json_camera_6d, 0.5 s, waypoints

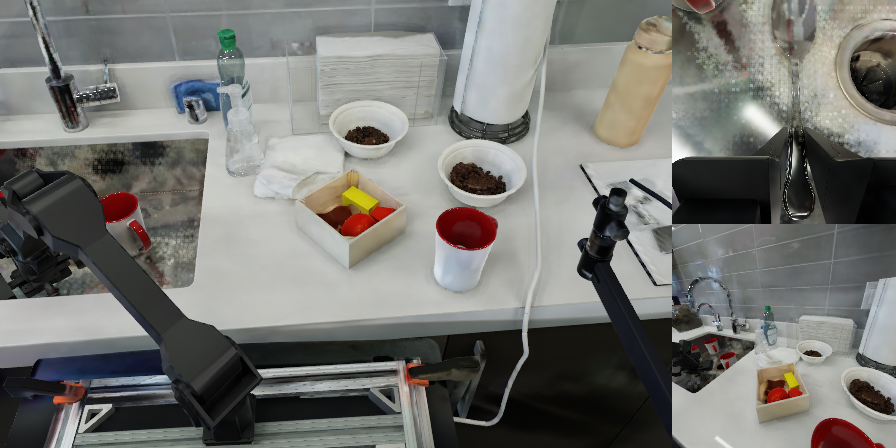R -557 113 1101, -32 38 87, 73 -48 48, 11. Camera 719, 0 -70 -71
{"arm": {"position": [-0.557, 0.113, 1.101], "rotation": [-0.602, -0.788, 0.126, 0.732, -0.483, 0.480], "gripper": 0.011}}

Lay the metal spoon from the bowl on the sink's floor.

{"arm": {"position": [-0.556, 0.114, 1.101], "rotation": [-0.602, -0.788, 0.126, 0.732, -0.483, 0.480], "gripper": 0.026}}
